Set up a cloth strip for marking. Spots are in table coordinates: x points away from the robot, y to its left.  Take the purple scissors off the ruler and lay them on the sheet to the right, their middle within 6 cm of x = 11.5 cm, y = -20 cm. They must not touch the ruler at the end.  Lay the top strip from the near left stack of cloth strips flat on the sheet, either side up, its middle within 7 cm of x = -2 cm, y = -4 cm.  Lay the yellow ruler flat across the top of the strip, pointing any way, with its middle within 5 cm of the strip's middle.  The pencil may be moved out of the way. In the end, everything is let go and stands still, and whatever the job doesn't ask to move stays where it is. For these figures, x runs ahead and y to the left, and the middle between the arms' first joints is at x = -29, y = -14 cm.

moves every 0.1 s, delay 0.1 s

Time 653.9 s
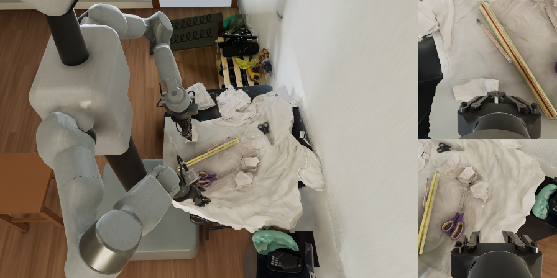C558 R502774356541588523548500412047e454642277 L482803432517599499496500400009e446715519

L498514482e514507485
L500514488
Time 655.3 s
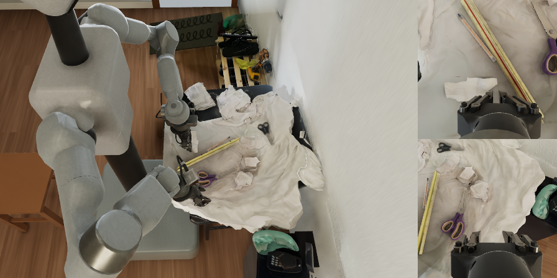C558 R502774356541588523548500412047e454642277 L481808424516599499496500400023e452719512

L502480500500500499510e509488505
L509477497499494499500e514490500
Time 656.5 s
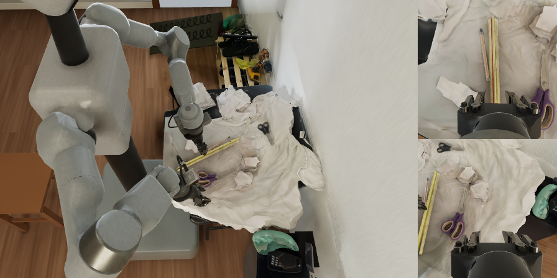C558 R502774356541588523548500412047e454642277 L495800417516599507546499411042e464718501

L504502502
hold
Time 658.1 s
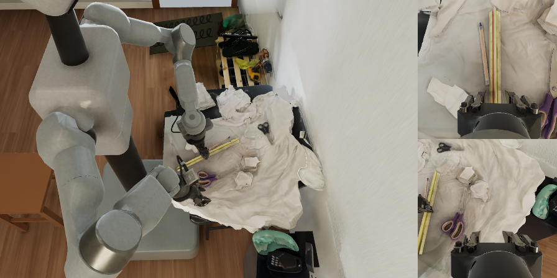C558 R502774356541588523548500412047e454642277 L497810418516598508547500412042e471712499

hold
hold
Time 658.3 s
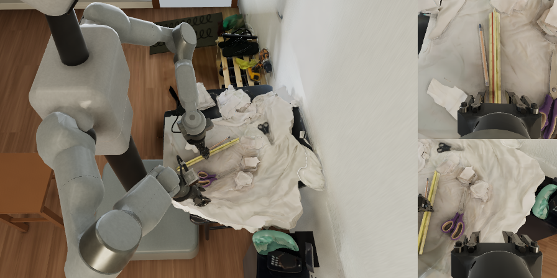C558 R502774356541588523548500412047e454642277 L497810418516598508547500412042e472711499

hold
L499500500500499501460
L499500500500499501460
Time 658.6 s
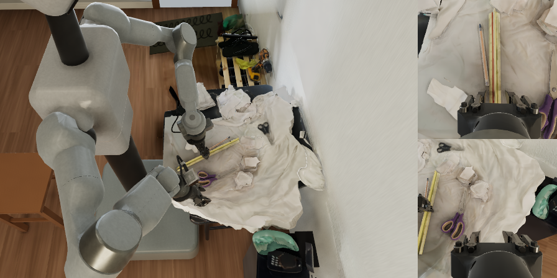C558 R502774356541588523548500412047e454642277 L497810418516598508547500412036e472711499

L501499500500500500470
L500500500500500500481e504494501
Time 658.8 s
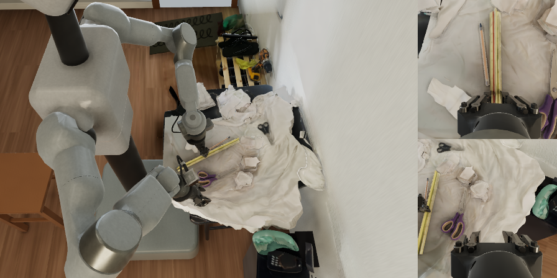C558 R502774356541588523548500412047e454642277 L497810418515598508548500412020e472711499

L500495500500500500481e507490501
L500491500500500500481
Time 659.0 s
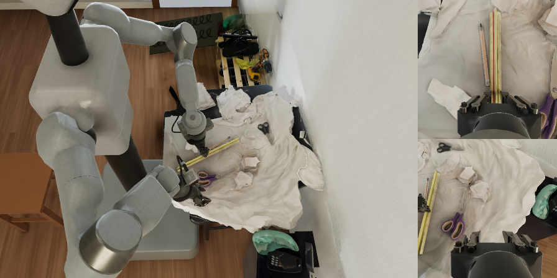C558 R502774356541588523548500412047e454642277 L497810418515598509548500412020e472710499

L500483500
L499477501
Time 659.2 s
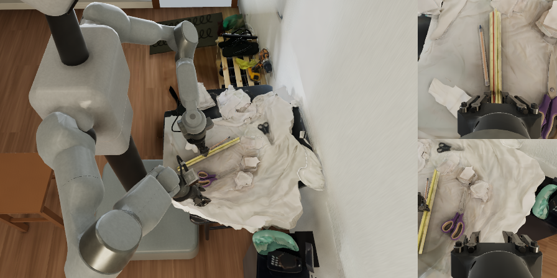C558 R502774356541588523548500412047e454642277 L497807418515598509547500412020e474709499

L493475507499501500490e508476513
L484477515499503500490e505472520
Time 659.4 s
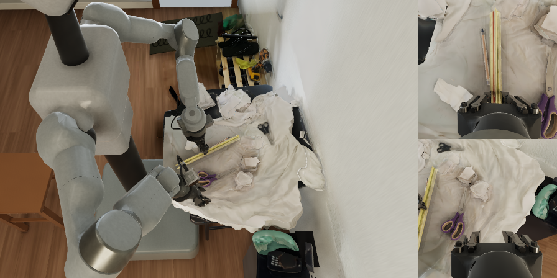C558 R502774356541588523548500412047e454642277 L497803419515598508548500412020e474706501

L476487524500505500490
L470496525500505500490
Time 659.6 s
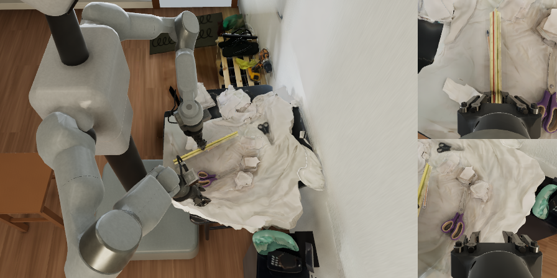C558 R502774356541588523548500412047e454642277 L494799422516598508546500411020e475701505

L471504524500504500490
L473508520500503501490
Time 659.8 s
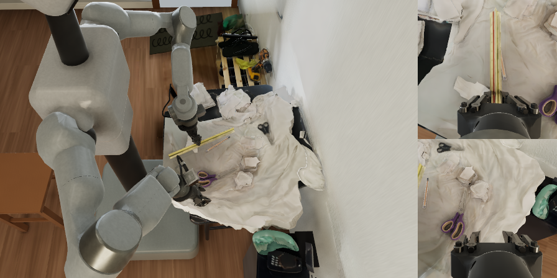C558 R502774356541588523548500412047e454642277 L489798428517598508543500410020e472699510

L481515514e496494509
L488520508500502501490e500497502
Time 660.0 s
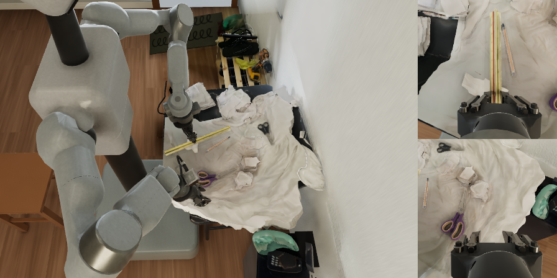C558 R502774356541588523548500412047e454642277 L484800431516598507541500409020e470699513

L496518505
L498517503
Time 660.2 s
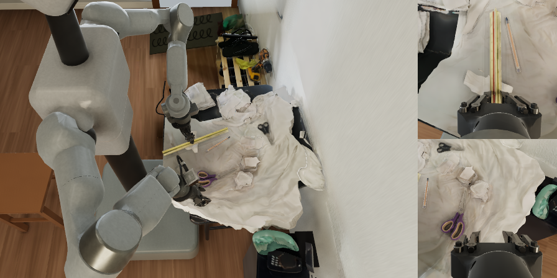C558 R502774356541588523548500412047e454642277 L482804432516598507540500408020e470698513

L498513501
L498510501
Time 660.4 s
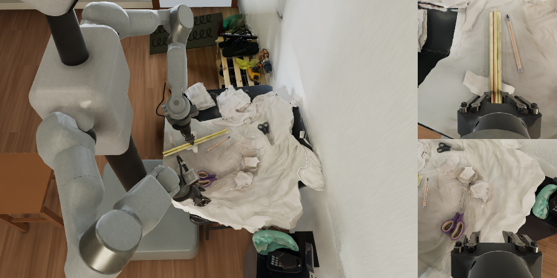C558 R502774356541588523548500412047e454642277 L482807433516598507540500408020e469699512

L499505500
L498502500
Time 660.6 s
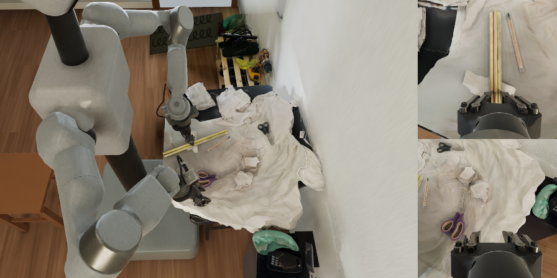C558 R502774356541588523548500412047e454642277 L482808433516598507540500408020e469700512

hold
hold
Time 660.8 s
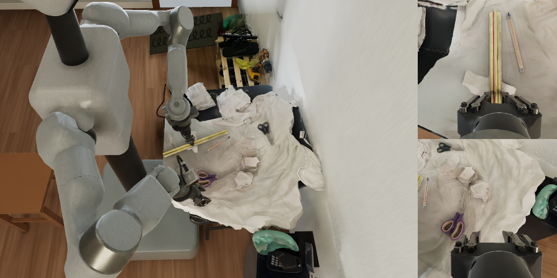C558 R502774356541588523548500412047e454642277 L482809433516598507540500408020e469700512

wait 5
L500498500499500500523
L500495500499500500523
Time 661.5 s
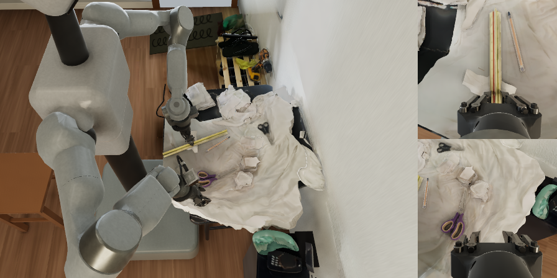C558 R502774356541588523548500412047e454642277 L482809433516598507540500408021e469700512

L501489501500500500520
L502484501501500500506
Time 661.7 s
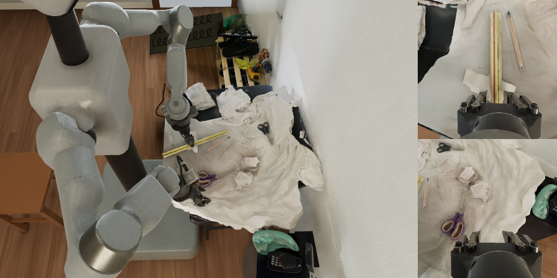C558 R502774356541588523548500412047e454642277 L481807433516599506539499408039e469699513

L502479503
L501476504
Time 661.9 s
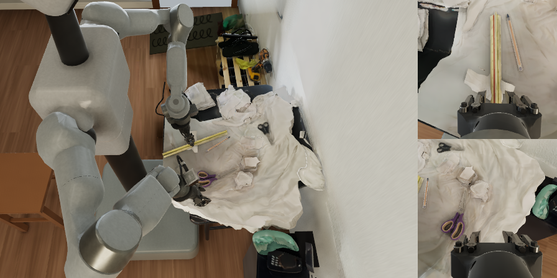C558 R502774356541588523548500412047e454642277 L481804433516599507539500408041e469698513

L499472509
L497470514e496475517
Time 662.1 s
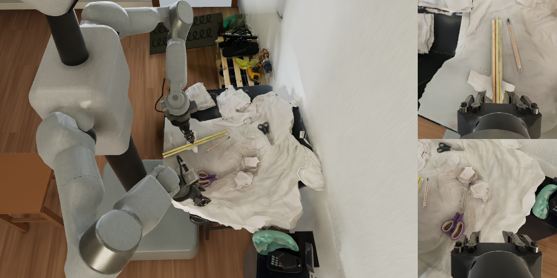C558 R502774356541588523548500412047e454642277 L481799434516599507539500408041e469695515

L495470522e489471524
L493470528
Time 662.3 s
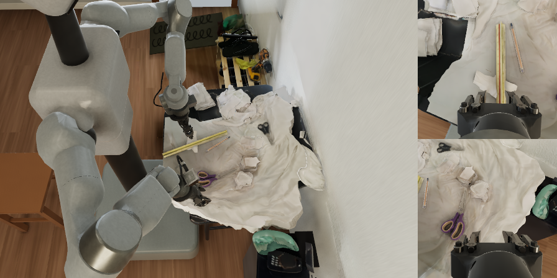C558 R502774356541588523548500412047e454642277 L480793437516599507540500408041e468690519

L491474529
L491476526
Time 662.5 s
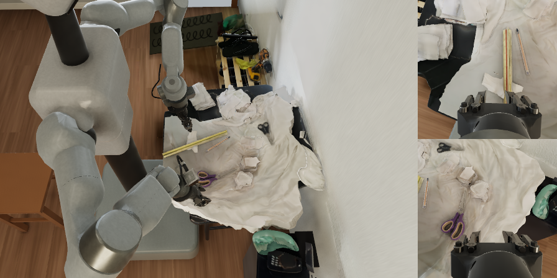C558 R502774356541588523548500412047e454642277 L479788443516598507540500408041e463685525

L494483519
L496488513
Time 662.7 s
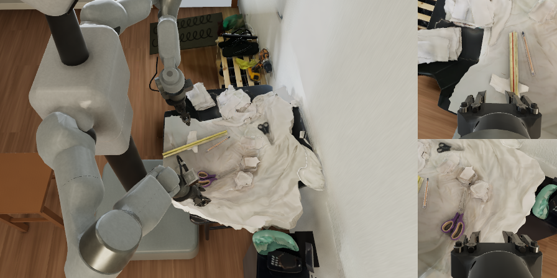C558 R502774356541588523548500412047e454642277 L477784448516598507540500408041e459682529

L498494507e495489505
L499497504e500492502
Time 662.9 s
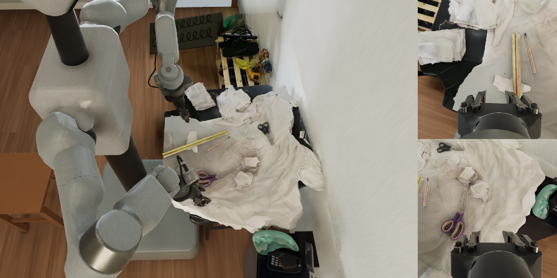C558 R502774356541588523548500412047e454642277 L477782450516599507540500408041e457680531

L501499501
hold
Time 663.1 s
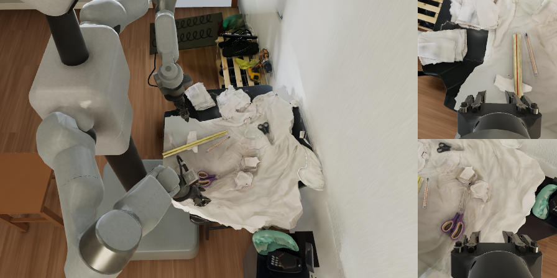C558 R502774356541588523548500412047e454642277 L476781450516599507539500408041e457678531

hold
hold
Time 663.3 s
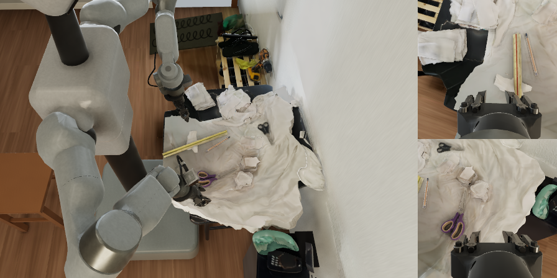C558 R502774356541588523548500412047e454642277 L476781450516599507539500408041e457678531

hold
hold
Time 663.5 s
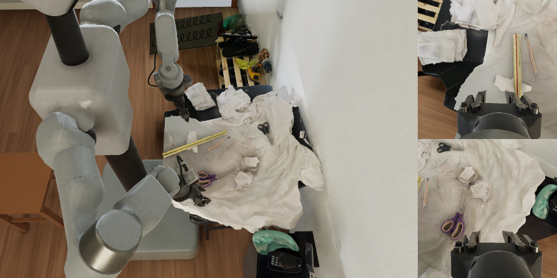C558 R502774356541588523548500412047e454642277 L476781450516598507539500408041e457678531

hold
hold
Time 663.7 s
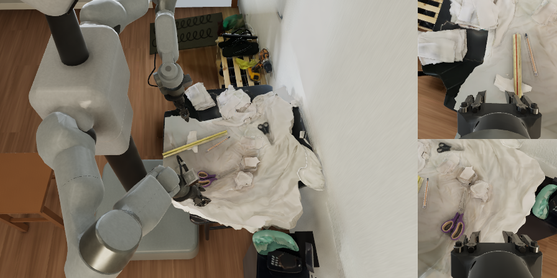C558 R502774356541588523548500412047e454642277 L477781450516598507539500408041e457678531

hold
hold
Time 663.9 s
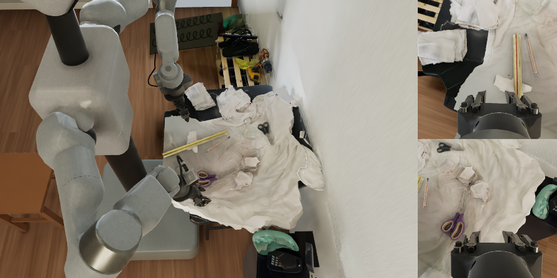C558 R502774356541588523548500412047e454642277 L477781450516598507539500408041e457678531

hold
hold
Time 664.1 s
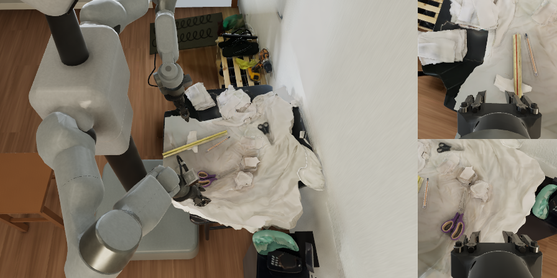C558 R502774356541588523548500412047e454642277 L477781450516598507539500408041e457678531

hold
hold
